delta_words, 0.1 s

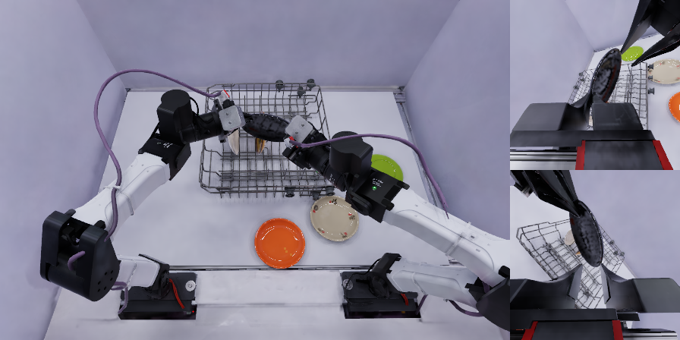R 102 570 422, -59 22 78, 62 -51 60, 39. L -13 551 475, 91 9 40, 31 48 -82, 5. Camera 858, 1 86 50, 100 -1 0

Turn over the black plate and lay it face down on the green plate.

R left 12 up 23 away 19 tipaway 3 open 1 L right 3 near 4 tipnear 1 cw 1 close 5
